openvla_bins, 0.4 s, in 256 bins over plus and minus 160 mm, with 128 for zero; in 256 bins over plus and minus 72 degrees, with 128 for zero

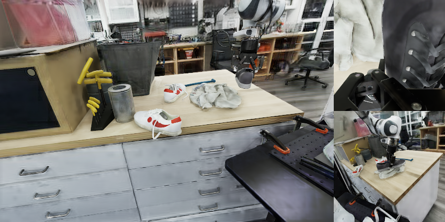R 379 -168 802, -9 98 15, 95 13 -29, 70. Camera 384, -7 -88 -47

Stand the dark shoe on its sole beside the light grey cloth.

184 158 135 126 106 116 88
